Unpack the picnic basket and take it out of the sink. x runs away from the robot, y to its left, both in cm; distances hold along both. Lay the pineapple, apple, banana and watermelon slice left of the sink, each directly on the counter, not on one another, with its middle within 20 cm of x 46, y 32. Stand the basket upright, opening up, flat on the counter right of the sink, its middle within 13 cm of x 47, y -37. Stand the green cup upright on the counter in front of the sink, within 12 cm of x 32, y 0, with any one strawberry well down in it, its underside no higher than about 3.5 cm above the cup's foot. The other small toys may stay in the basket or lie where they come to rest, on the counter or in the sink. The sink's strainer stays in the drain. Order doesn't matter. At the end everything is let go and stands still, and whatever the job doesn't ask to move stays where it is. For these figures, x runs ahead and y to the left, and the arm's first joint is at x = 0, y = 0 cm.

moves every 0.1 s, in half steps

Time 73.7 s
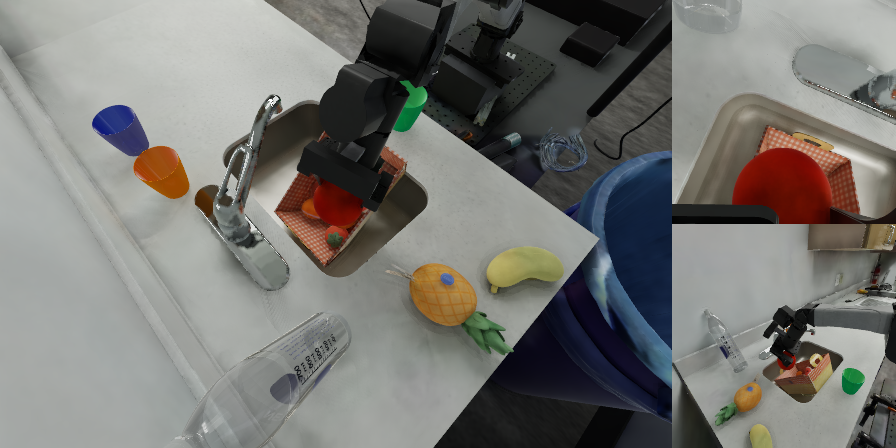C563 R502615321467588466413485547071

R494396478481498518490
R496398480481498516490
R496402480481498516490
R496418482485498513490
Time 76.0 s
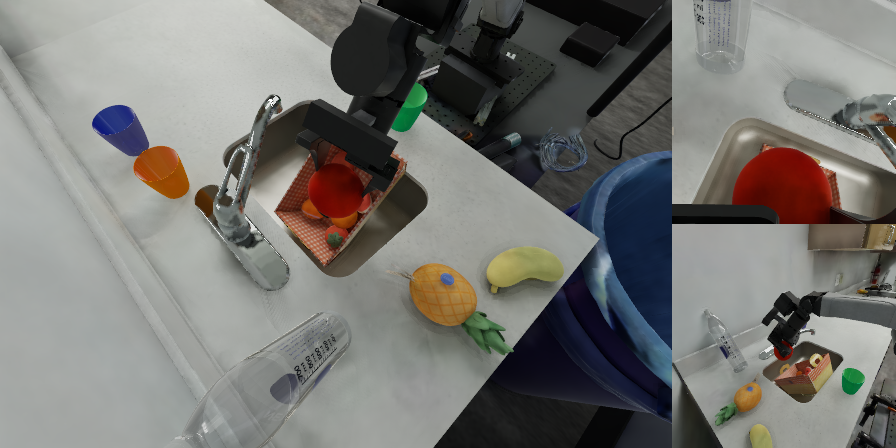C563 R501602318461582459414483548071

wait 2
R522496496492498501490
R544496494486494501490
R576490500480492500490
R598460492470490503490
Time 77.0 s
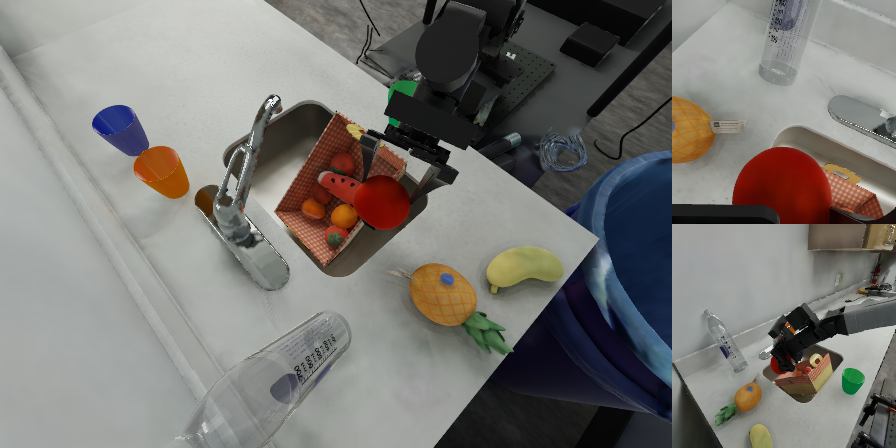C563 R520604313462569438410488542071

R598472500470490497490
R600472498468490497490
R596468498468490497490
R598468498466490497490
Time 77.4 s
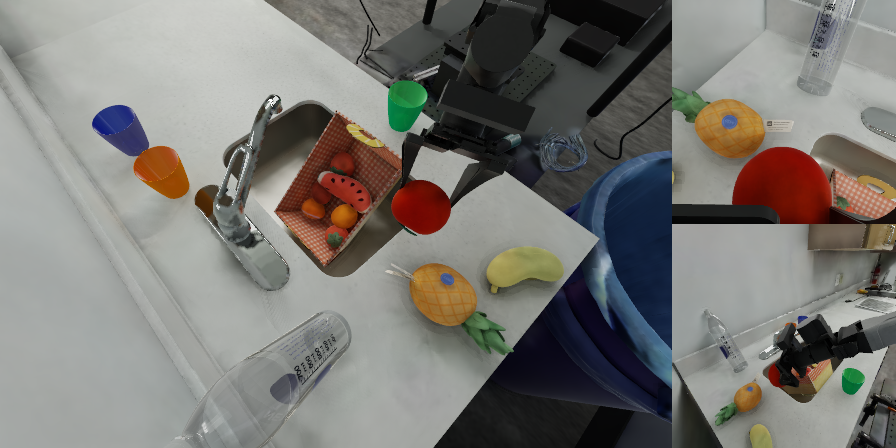C563 R535604311466558426407493537071

R596472498466490497490
R597478502470490497490
R581508503476492496490
R565532505478496496490
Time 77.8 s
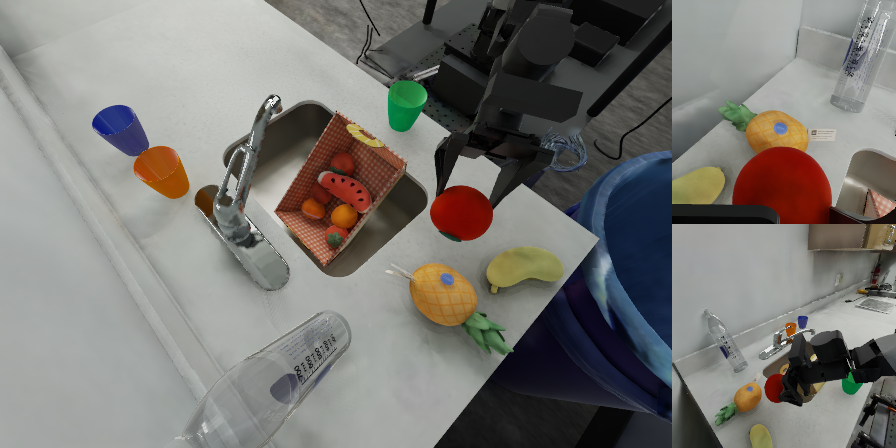C563 R549604308471543415405497530071

R549544510484498495490
R531564513494500495490
R515578513501502494490
R507572515505504494490
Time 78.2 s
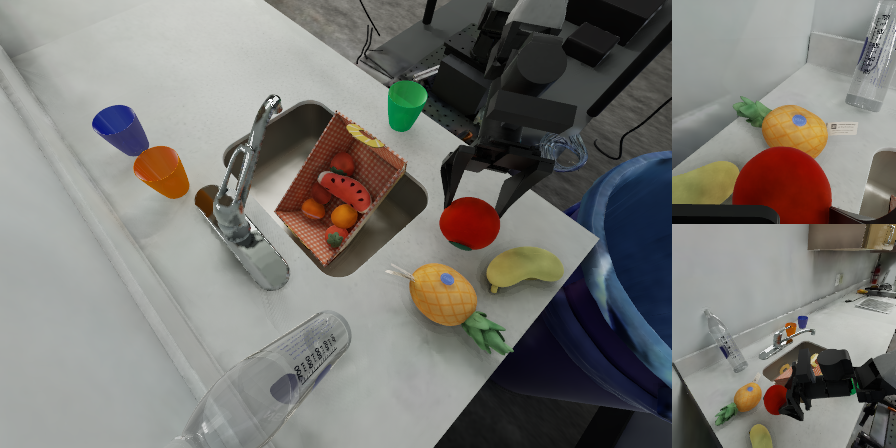C563 R553612308473538412404499529071

R505562516505504494490
R503544512
R503530510
R505524514
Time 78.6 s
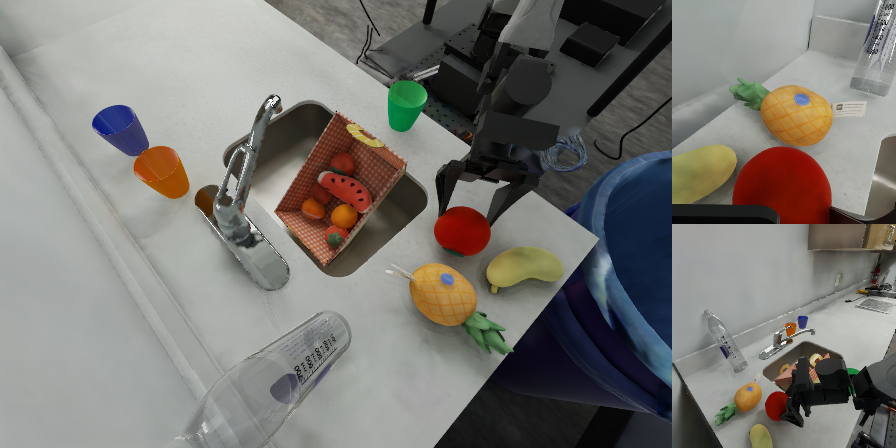C563 R553619308474540412404500529071

R505514512
R503506510
R503506510
R503506510
R503506510
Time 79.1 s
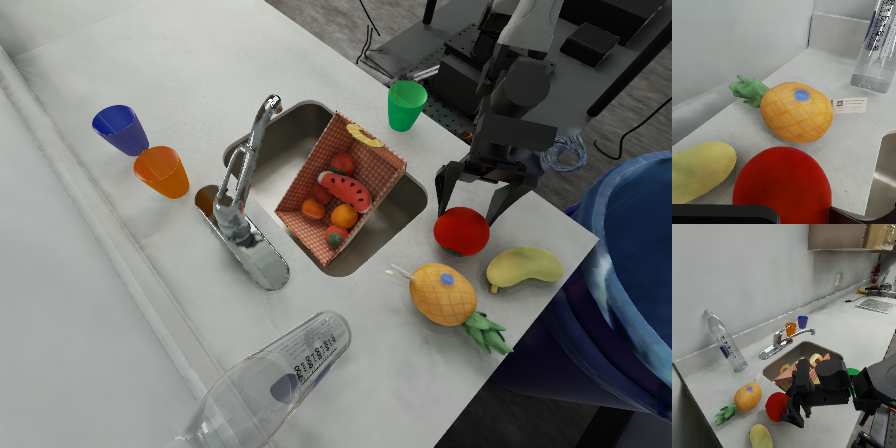C563 R553619308473540412404500529071

R503506510500502498514
R503502506
R502500504
hold
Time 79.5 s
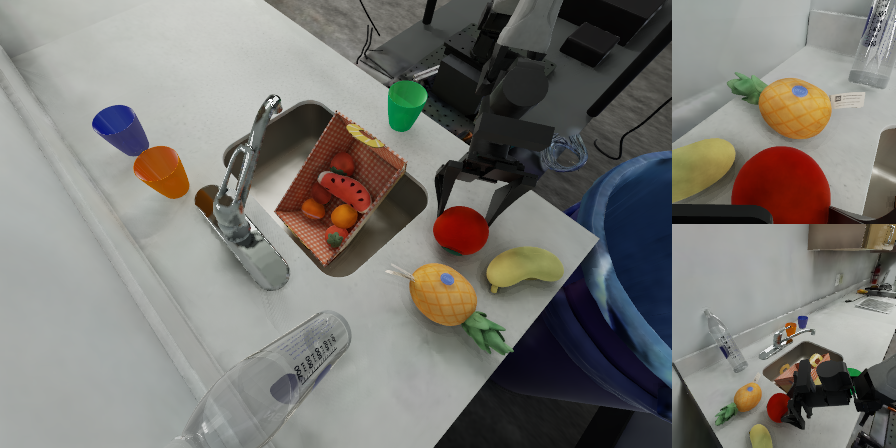C563 R553620309473540412405501530074

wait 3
R502506502502500500500
R502514502
R502520502504500498500
R502520502
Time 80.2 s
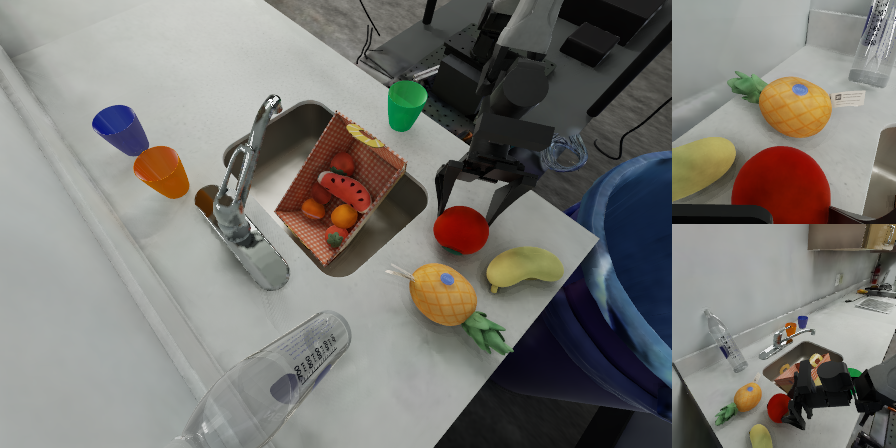C563 R554620309473540412405501530074

R502526502506500497500
R500532504506500497500
R502538504508500497500
R503542506510500497500
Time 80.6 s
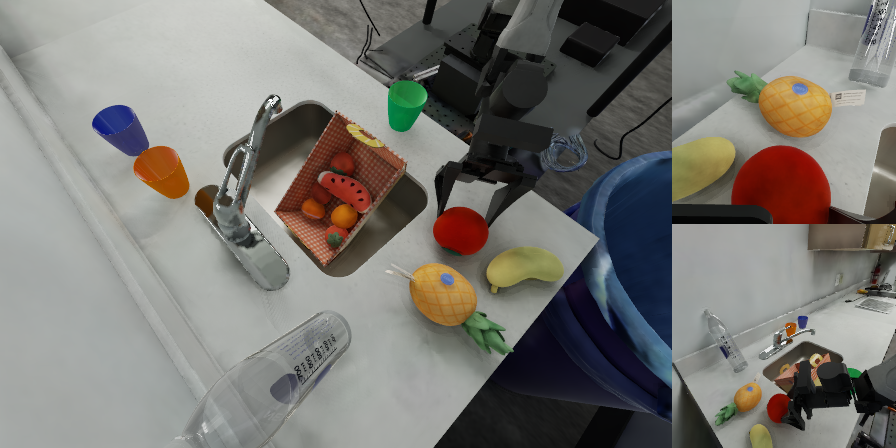C563 R553621309472540412405501530074

R503540506510500497500
R503536506508500497500
R502530504508500497500
R502524504506498497500
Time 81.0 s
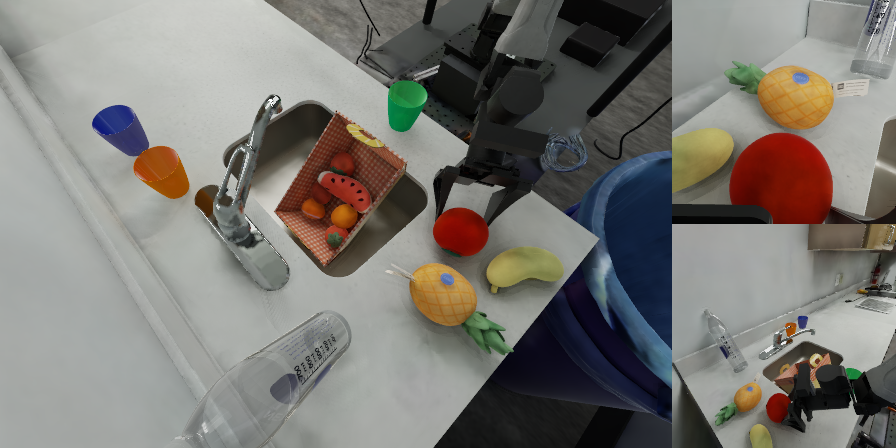C563 R554624310473542413405501531074

R500518502
R500516502
R500514502
R498506500
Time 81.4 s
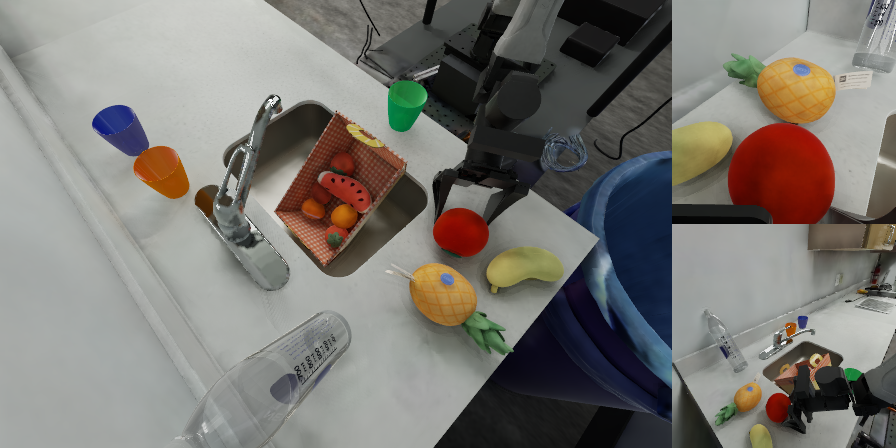C563 R554626310473543414405501531074

hold
hold
R502498496
R502498496
